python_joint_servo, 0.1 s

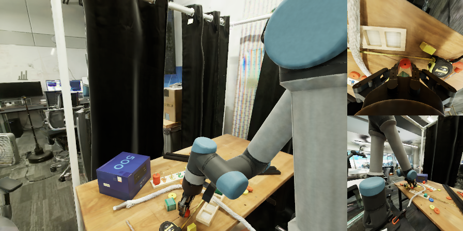R joints -191 -80 144 -168 -84 154, 421 80 33, 24 7 -97, -26 97 0, 33. Camera 54 478 541, 70 -67 -25, -69 -72 -2
arm.servo_j([-3.341, -1.390, 2.516, -2.924, -1.459, 2.694])
arm.gripper.move(0.033)

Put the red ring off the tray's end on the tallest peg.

arm.servo_j([-3.340, -1.445, 2.502, -2.860, -1.459, 2.693])
arm.gripper.move(0.025)
